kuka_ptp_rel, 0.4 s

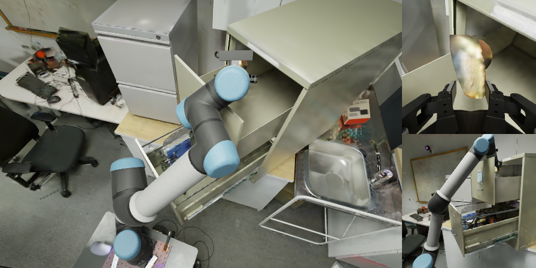R joints -233 -72 24 -76 -46 -54, 589 -273 684, 80 10 -59, 20 -97 11, 41. Camera 20 -354 1150, 53 20 -82, 35 -94 0

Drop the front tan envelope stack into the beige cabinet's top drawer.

PTP_REL {A1 0.04, A2 -0.01, A3 0.03, A4 0.00, A5 0.01, A6 -0.10}
GRIP(8.2)
